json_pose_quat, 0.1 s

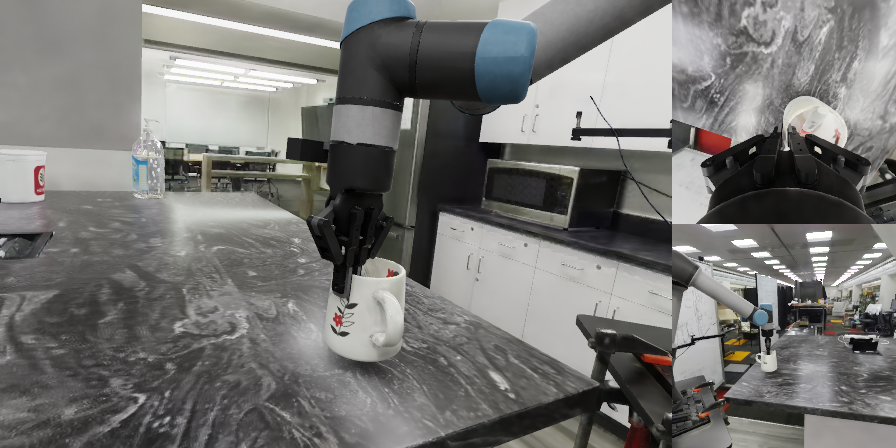R 561 83 123, 2 5 -100, -48 -88 -5, 7. Camera 464 529 283, 24 -95 -20, -96 -27 8
{"arm": {"position": [0.561, 0.083, 0.123], "rotation": [0.026, -0.969, 0.247, -0.005], "gripper": 0.007}}

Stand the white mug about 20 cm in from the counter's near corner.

{"arm": {"position": [0.531, 0.060, 0.125], "rotation": [0.030, -0.998, 0.047, 0.002], "gripper": 0.000}}
